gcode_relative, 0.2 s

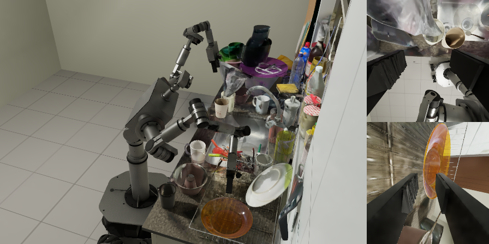R 634 -545 79, -5 -84 -54, -3 -54 84, 28. L 523 358 292, 25 -5 -97, -16 -99 1, 72. Base. Head -2 42. Camera 556 -1677 1236, -10 82 -56, 99 12 0

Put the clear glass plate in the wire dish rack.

T1 G91 G1 X3.3 Y17.9 Z7.5 A2.8 B1.0 C3.8 S27.9
